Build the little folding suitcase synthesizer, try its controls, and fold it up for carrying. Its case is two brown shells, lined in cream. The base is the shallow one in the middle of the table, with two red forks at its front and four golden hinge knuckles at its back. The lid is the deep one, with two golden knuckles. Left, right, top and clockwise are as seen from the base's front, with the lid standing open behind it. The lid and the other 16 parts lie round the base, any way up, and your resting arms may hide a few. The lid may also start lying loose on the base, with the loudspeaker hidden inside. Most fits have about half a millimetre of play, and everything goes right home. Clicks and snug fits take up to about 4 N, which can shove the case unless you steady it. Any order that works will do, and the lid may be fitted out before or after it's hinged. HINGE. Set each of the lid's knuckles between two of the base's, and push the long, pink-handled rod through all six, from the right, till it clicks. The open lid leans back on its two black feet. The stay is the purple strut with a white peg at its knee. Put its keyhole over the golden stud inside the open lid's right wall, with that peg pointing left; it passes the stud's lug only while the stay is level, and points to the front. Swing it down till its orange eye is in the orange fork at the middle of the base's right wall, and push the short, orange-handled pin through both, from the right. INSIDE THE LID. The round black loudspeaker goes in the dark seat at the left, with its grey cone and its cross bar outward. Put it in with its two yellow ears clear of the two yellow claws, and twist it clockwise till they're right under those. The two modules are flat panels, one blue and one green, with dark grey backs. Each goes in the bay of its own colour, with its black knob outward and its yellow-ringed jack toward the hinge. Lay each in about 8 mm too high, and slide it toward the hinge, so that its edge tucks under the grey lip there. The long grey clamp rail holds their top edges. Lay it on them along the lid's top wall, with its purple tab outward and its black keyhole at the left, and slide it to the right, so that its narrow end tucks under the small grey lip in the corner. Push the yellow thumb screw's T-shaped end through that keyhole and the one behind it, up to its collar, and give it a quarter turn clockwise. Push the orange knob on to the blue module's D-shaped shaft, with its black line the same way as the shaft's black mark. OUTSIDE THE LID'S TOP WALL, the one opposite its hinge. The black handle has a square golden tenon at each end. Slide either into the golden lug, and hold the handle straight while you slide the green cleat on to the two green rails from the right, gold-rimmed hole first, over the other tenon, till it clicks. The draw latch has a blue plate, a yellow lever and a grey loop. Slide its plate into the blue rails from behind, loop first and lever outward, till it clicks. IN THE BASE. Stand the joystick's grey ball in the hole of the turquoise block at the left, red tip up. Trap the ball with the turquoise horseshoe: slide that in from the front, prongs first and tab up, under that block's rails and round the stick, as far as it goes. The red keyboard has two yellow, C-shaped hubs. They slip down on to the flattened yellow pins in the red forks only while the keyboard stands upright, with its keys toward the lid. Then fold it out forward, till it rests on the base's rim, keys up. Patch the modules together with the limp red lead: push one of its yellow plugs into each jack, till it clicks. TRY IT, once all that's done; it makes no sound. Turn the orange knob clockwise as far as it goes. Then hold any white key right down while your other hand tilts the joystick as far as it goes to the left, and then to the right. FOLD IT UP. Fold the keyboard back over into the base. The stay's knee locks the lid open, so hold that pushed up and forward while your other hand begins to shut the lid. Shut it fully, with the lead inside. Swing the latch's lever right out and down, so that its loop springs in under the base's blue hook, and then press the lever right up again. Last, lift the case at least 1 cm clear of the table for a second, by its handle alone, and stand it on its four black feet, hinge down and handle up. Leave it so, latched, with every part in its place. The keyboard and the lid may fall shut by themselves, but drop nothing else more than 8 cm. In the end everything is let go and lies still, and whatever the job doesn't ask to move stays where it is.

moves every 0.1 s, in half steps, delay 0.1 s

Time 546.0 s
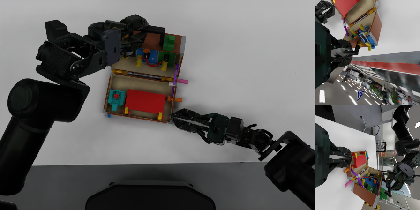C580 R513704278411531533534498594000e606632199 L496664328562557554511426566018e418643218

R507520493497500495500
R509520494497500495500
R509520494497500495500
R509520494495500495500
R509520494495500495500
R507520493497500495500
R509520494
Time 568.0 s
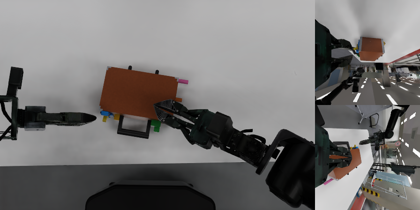C580 R502674279420538547550498587000e616619196 L460687271592539504539408500020e382617210

R552482453496516497500 L509494487523508507500
R548486452496514497500 L508494489523508507500
R548488452496514497500 L508496489523508507505
R552486451496516497500 L508496489523508507505
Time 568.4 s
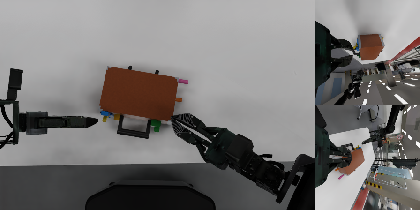C580 R513670271427540555560499580000e623608187 L462686270590543507544412482021e378614205

R550490453496516497500 L508496489521508506500
R524496470496508499500 L510498490527508507500
R503502484 L510498490533510509500
R499502496 L511498484535512511500
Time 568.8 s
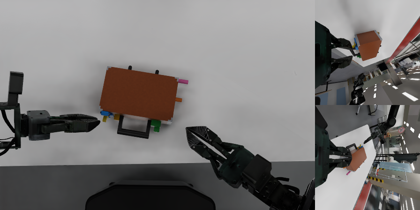C580 R521668265432542561566499575000e627599182 L463685270587547511547422459025e375611200

R501502496 L513498484535510511500
R500504498 L513500484535510509500
R498502498 L514502482533512509500
L512504482533512511500
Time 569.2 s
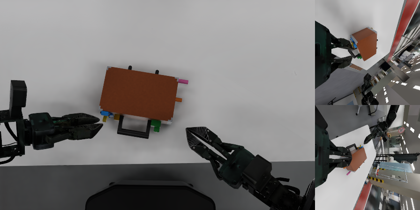C580 R521668264432542560566499575000e627599181 L465684269585550518549440437025e372608195

L511504484533510511500
L511506484533510509505
L513506484533510509505
L511506484533510511500
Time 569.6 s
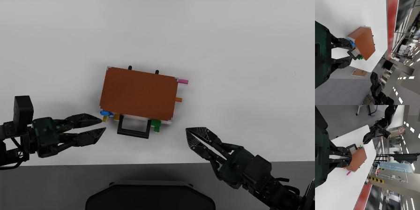C580 R521668264432542560566499575000e627599181 L467685268583551525548460422027e371606192

L511506484533510511500
L511506484533510509500
L511506484533510509500
L511508484533510511500
